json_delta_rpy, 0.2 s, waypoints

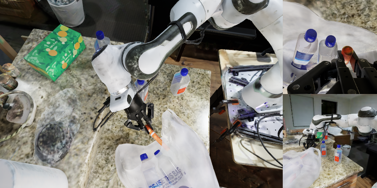R 559 258 117, -49 47 -73, -69 -73 -1, 18. Camera 582 451 808, 2 -44 -90, -100 -7 1

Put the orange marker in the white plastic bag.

{"arm": {"position": {"x": -31.3, "y": 18.0, "z": -50.0}, "rotation": {"roll": -0.8, "pitch": 0.3, "yaw": 3.5}, "grip": 0.00}}
